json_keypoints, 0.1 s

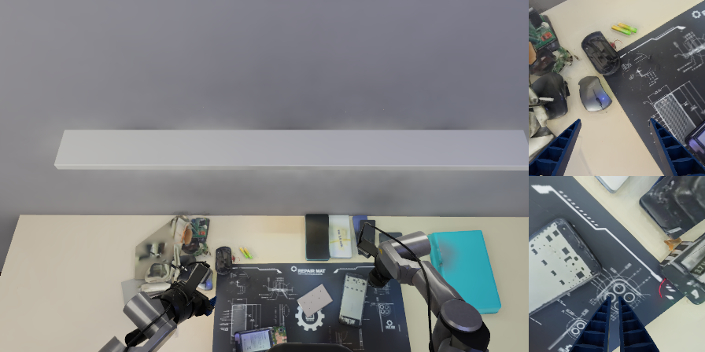R 431 -310 30, -1 1 -100, 71 -70 -2, 8. L 359 236 114, 47 -27 -84, -49 -87 0, 74. Camera 63 22 1362, 48 3 -87, 3 -100 -2
{"right": {"points": [432.4, -311.9, 150.3, 420.9, -300.5, 30.6, 441.0, -320.4, 30.1]}, "left": {"points": [302.2, 268.0, 214.3, 335.7, 194.7, 113.7, 382.2, 276.7, 113.6]}}

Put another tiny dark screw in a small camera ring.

{"right": {"points": [417.4, -274.4, 151.6, 405.3, -263.0, 31.9, 426.0, -283.0, 31.4]}, "left": {"points": [302.1, 268.1, 214.2, 335.2, 194.2, 113.5, 382.6, 277.4, 113.6]}}
